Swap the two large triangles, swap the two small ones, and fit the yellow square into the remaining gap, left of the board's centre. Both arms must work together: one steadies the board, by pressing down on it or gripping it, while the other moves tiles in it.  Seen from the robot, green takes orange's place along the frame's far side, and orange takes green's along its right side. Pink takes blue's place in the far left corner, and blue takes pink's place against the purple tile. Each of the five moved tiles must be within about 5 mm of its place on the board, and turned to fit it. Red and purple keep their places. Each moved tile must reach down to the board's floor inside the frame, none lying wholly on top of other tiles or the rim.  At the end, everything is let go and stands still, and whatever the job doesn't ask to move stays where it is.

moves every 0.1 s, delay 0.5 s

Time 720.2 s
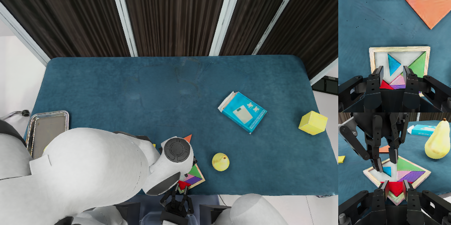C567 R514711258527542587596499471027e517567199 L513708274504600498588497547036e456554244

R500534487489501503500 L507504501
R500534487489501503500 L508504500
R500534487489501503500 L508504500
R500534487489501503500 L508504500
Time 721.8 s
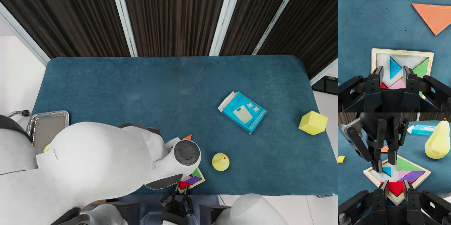C567 R514711258527542587596499471027e517567199 L513710275500600499586501551036e457554246

R500534487489501503500 L499498501
R500534487489501503500 L499498501
R500534487489501503500 L499498501
R500534487489501503500 L499498501
R500534487489501503500 L499498501
R500534487489501503500 L499498501
R500534487489501503500 L499498501
R500534487489501503500
R500534487489501503500
R500534487489501503500
R500534487489501503500 L498500498
R500534487489501503500 L498501498
R500534487489501503500 L498501498
R500534487489501503500 L499503500
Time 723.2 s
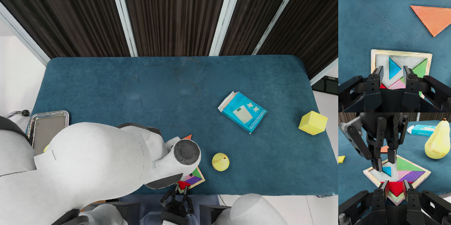C567 R514711258527542587596499471027e517567199 L513709276500600500586500552036e457554245

R500534487489501503500 L500504503
R500534487489501503500 L501505504
R500534487489501503500 L501507504
R500534487489501503500 L502509503
R500534487489501503500 L504510501499497499500
R500534487489501503500 L506511499498497499500
R500534487489501503500 L507512497497498499500
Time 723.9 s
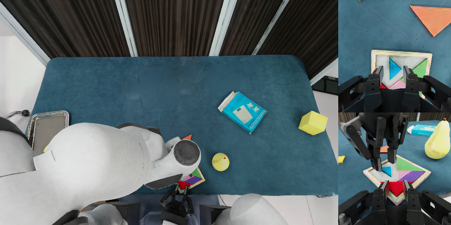C567 R514711258527542587596499471027e517567199 L513709276499600501587500550036e457554245

R500534487489501503500 L508512495497498499500
R500534487489501503500 L508512496497498499500
R500534487489501503500 L508511496497498498500
R500534487489501503500 L509510497497498498500
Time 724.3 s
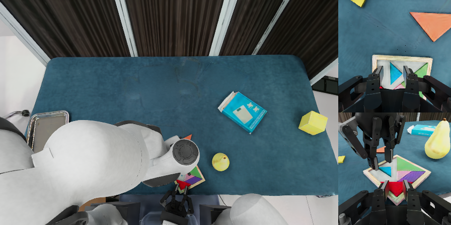C567 R514711258527542587596499471027e517567199 L511710278499600502586500551036e456554246

R500534487489501503500 L509510497497498499500
R500534487489501503500 L508510497497498499500
R500534487489501503500 L508509497497499499500
R500534487489501503500 L507508498
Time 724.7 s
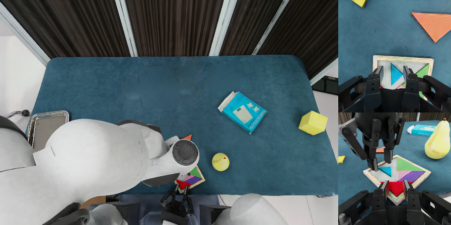C567 R514711258527542587596499471027e517567199 L511710277498600502586500551036e457554246

R500534487489501503500 L505505500
R500534487489501503500 L503502501
R500534487489501503500
R500534487489501503500 L500498501
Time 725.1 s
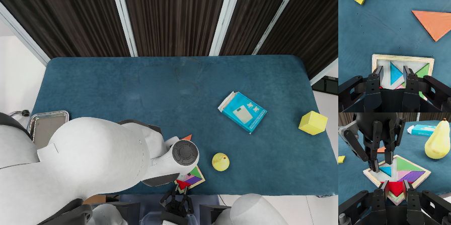C567 R514711258527542587596499471027e517567199 L512711277499600501586500552036e457555248

R500534487489501503500 L499498500
R500534487489501503500 L499497500
R500534487489501503500 L499496500
R500534487489501503500 L499497500
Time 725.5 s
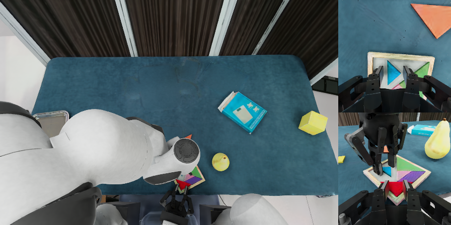C567 R514711258527542587596499471027e517567199 L513713276500600499585501552036e458557251

R500534487489501503500 L499497500
R500534487489501503500 L499497500
R500534487489501503500 L499497500
R500534487489501503500 L499497500
R500534487489501503500 L499497500
R500534487489501503500 L499497500
R500534487489501503500 L498498500
R500534487489501503500 L498498501
R500534487489501503500 L497498501
R500534487489501503500 L497498501
R500534487489501503500 L497499500
R500534487489501503500 L496500499
R500534487489501503500 L496501499
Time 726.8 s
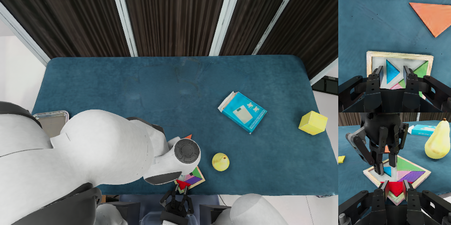C567 R514711258527542587596499471027e517567199 L514713276500600499586500551036e458556251

R500534487489501503500 L496501498
R500534487489501503500 L497501499
R500534487489501503500 L498500500
R500534487489501503500
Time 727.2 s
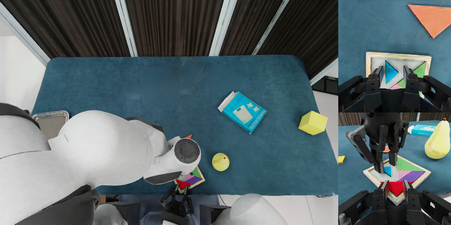C567 R514711258527542587596499471027e517567199 L514712277500600500586500551036e458556250

R500534487489501503500
R500534487489501503500
R500534487489501503500
R500534487489501503500
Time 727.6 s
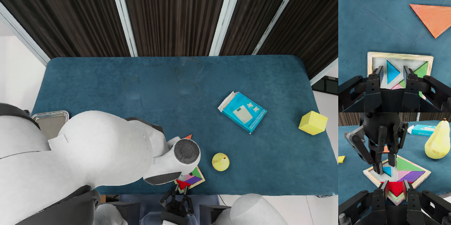C567 R514711258527542587596499471027e517567199 L513713276500600500586500551036e458556250

R500534487489501503500 L500500499500500500464
R500534487489501503500 L500500500500500500464
R500534487489501503500 L500500500500500500464
R500534487489501503500 L500500500500500500478
R500534487489501503500 L500500500500500500478
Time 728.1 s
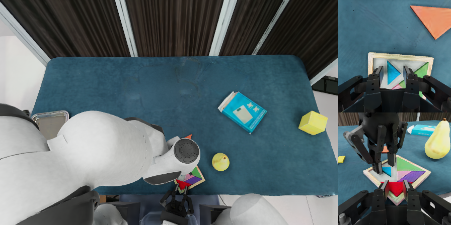C567 R514711258527542587596499471027e517567199 L513712277500600500585500552036e458556250

R500534487489501503500 L500500500500500500478
R500534487489501503500 L500492500
R500534487489501503500 L500484500
R500534487489501503500 L500482501
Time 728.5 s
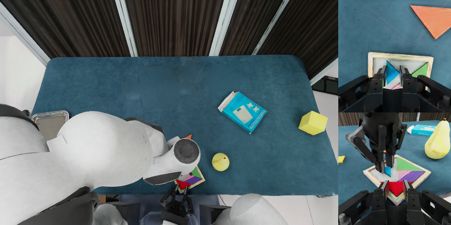C567 R514711258527542587596499471027e517567199 L513712276500600500585500552022e458556249

R500534487489501503500 L498481502
R500534487489501503500 L487487514502503500490
R500534487489501503500 L479493525502504500490
R500534487489501503500 L474497532501505500490
R500534487489501503500 L475502532500504500490
R500534487489501503500 L479504528500504500490
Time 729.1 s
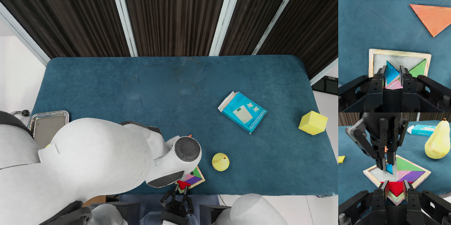C567 R514711258527542587596499471027e517567199 L514709276500600498585501553022e456554246

R500534487489501503500 L484505523500503500490
R500534487489501503500 L489506518500504500490
R500534487489501503500 L493506515499504500490
R500534487489501503500 L495507513499504499490
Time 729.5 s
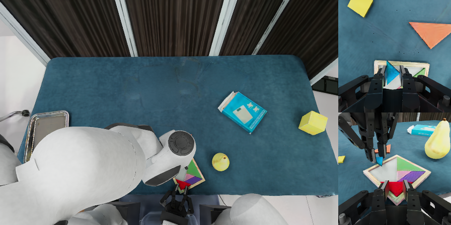C567 R514711258527542587596499471027e517567199 L507707283500600500587500550022e454553242

R500534487489501503500 L497507512499504499490
R500534487489501503500 L498508511499503499490
R500534487489501503500 L501511509499503499490
R500534487489501503500 L503513507499503499490
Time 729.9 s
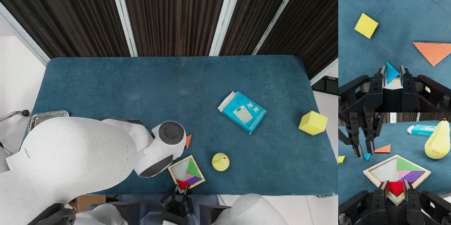C567 R514711258527542587596499471027e517567199 L501707289499600500587501549022e453553244

R500534487489501503500 L505515505
R500534487489501503500 L508514503
R500534487489501503500 L511513502498500497490
R500534487489501503500 L513511502499500497490
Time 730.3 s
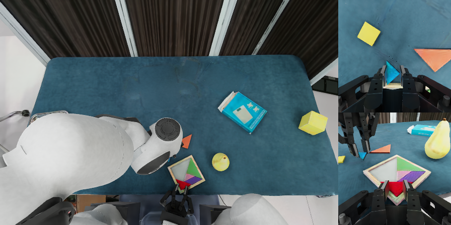C567 R514711258527542587596499471027e517567199 L499707291498600501588501547022e452553244

R500534487489501503500 L513510503499500497490
R500534487489501503500 L513509503
R500534487489501503500 L513509503
R500534487489501503500 L512509502
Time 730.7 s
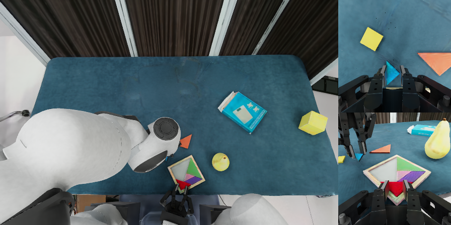C567 R514711258527542587596499471027e517567199 L497708291497600501589502546022e452553246

R500534487489501503500 L509508500
R500534487489501503500 L505507499
R500534487489501503500 L502504499
R500534487489501503500
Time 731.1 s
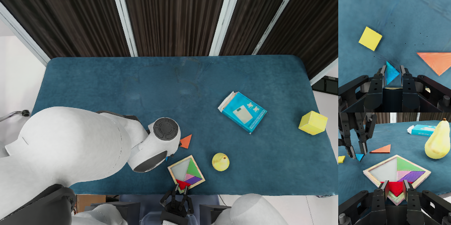C567 R514711258527542587596499471027e517567199 L498708292498600501589501546022e452554248

R500534487489501503500 L498498500
R500534487489501503500 L498496500
R500534487489501503500 L498496500
R500534487489501503500 L498496500
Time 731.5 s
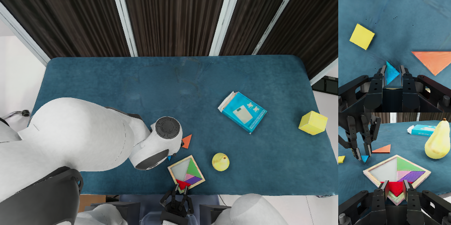C567 R514711258527542587596499471027e517567199 L501711292500600499589500546022e452555251

R500534487489501503500 L498496500
R500534487489501503500 L498496500
R500534487489501503500 L498496500
R500534487489501503500 L498496500
R500534487489501503500 L498497500
R500534487489501503500 L498498499
R500534487489501503500 L497499497
R500534487489501503500 L497500497
R500534487489501503500 L497501497
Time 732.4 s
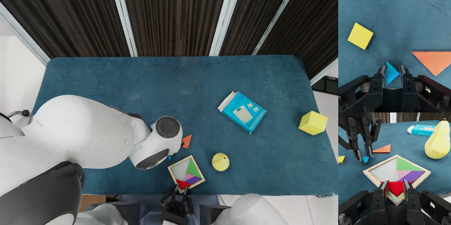C567 R514711258527542587596499471027e517567199 L501711293500600499589500546022e452556252

R500534487489501503500 L498501498
R500534487489501503500
R500534487489501503500 L499503500
R500534487489501503500 L499505501
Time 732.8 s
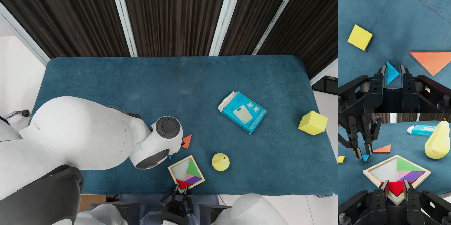C567 R514711258527542587596499471027e517567199 L501710293500600500589500545022e452555251

R500534487489501503500 L499507501
R500534487489501503500 L500508501
R500534487489501503500 L501509501
R500534487489501503500 L502510500
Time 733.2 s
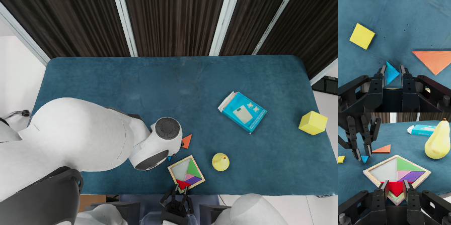C567 R514711258527542587596499471027e517567199 L500711292500600500589500545022e452555251

R500534487489501503500 L503509500
R500534487489501503500 L504509500
R500534487489501503500 L504509500498500499514
R500534487489501503500 L504509500498500499514
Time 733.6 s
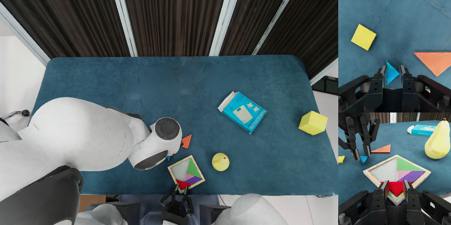C567 R514711258527542587596499471027e517567199 L499711292499600501589501546022e452555251

R500534487489501503500 L504509500498500499514
R500534487489501503500 L504508500499500499509
R500534487489501503500 L505502501
R500534487489501503500 L505494502
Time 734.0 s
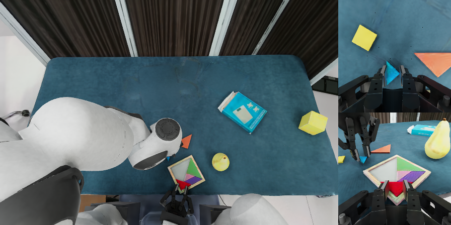C567 R514711258527542587596499471027e517567199 L499711292499600501589501546022e452555251

R500534487489501503500 L505487503
R500534487489501503500 L504482503
R500534487489501503500 L501482502500503500500
R500534487489501503500 L497481500500506501500
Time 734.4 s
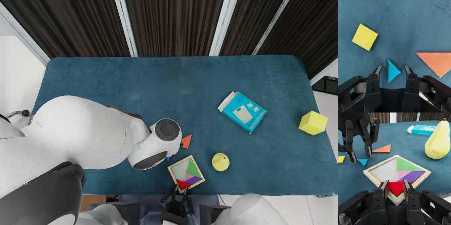C567 R514711258527542587596499471027e517567199 L499712291499600500589501546036e453556252

R500534487489501503500 L497484494499511503538
R500534487489501503500 L498486488498516505538
R500534487489501503500 L500488482497520506537
R500534487489501503500 L502489479496523506525
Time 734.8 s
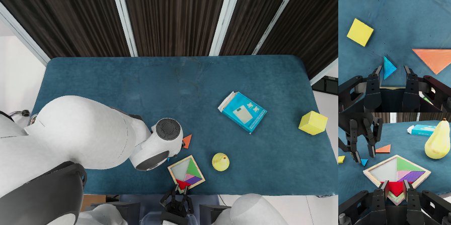C567 R514711258527542587596499471027e517567199 L502711291501600499589499547036e453556252

R500534487489501503500 L503489479496524506513
R500534487489501503500 L504490479496524506500
R500534487489501503500 L505490479496525506500
R500534487489501503500 L506490479496525506500
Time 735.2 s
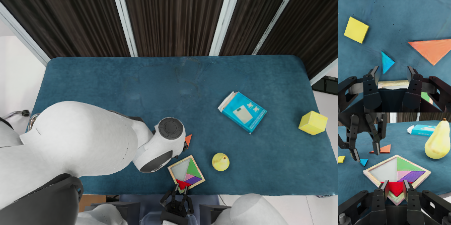C567 R514711258527542587596499471027e517567199 L504710288499600496594502535061e453555250

R500534487489501503500 L506491479497525507500
R500534487489501503500 L505492481497523507500
R500534487489501503500 L504493486498519506500
R500534487489501503500 L503495489499516505500
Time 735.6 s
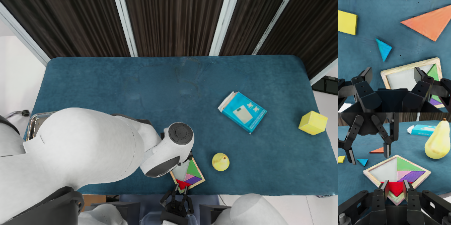C567 R514711258527542587596499471027e517567199 L506710280494599492599507512074e454555248

R500534487489501503500 L501496492499514504500
R500534487489501503500 L501498492498513504500
R500534487489501503500 L501498492498512504500
R500534487489501503500 L502499493498511504500
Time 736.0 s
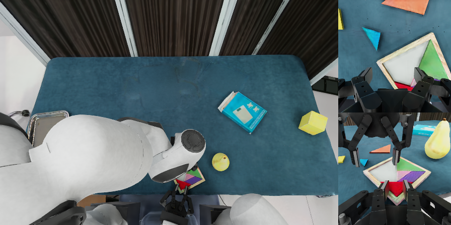C567 R514711258527542587596499471027e517567199 L509709274487599491599512490074e456554247

R500534487489501503500 L502500493497510504500
R500534487489501502500 L503500493497510504500
R500534487489501503500 L502500495497507503500
R500534487489501503500 L502499497498505503500
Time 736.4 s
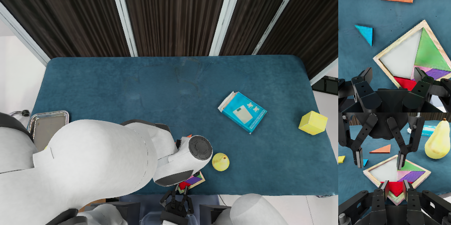C567 R514711258527542587596499471027e517567199 L509709271484598492597514479074e457555246

R500534487489501503500 L500498498498504502500
R500534487489501503500 L500498499498503502500
R500534487489501502500 L499497499499503502500
R500534487489501503500 L499497500499503502500
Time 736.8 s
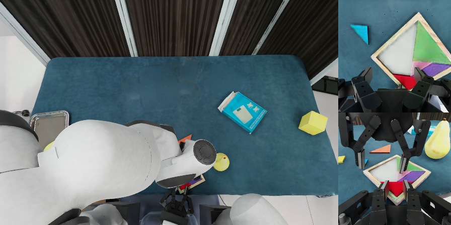C567 R514711258527542587596499471027e517567199 L510709270481598493595516473074e457555247

R500534487489501503500 L500498500499503502500
R500534487489501503500
R500534487489501503500
R500534487489501503500
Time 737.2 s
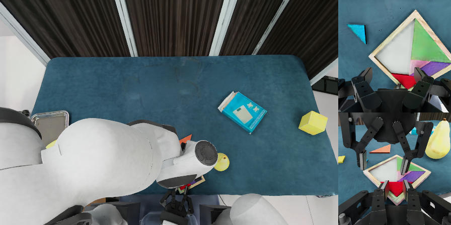C567 R514711258527542587596499471027e517567199 L510710269481598493594517471074e458555247

R500534487489501503500
R500534487489501503500
R500534487489501503500 L499503500
R500534487489501503500 L500505500
